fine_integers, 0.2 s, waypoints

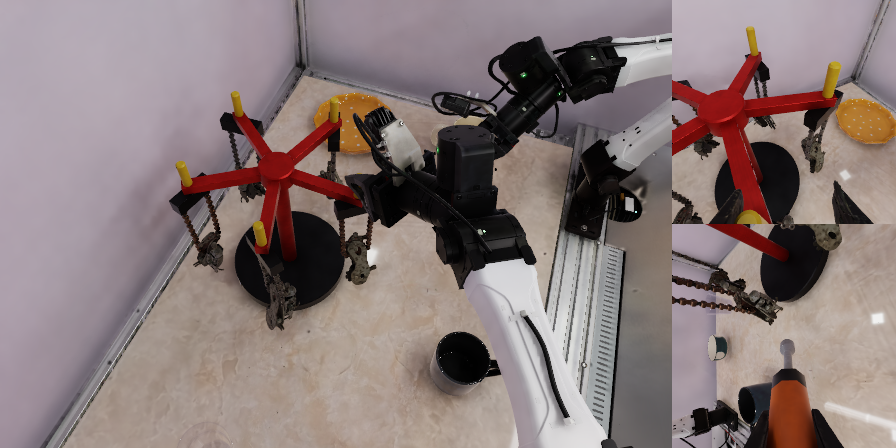R 266 -199 215, 45 65 -61, 1 -69 -73, 24. L 388 -22 333, 84 -38 -39, -41 -91 -1, 55. Camera 242 413 885, 23 -50 -83, -91 -41 0
26565,-19928,21505,-22761,2156,-5440,2383,38752,-2216,33272,23890,-5170,15853,5503

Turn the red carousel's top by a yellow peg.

26567,-19925,21530,-22761,2155,-5441,0,36392,-1200,34067,24191,-4629,16037,5440
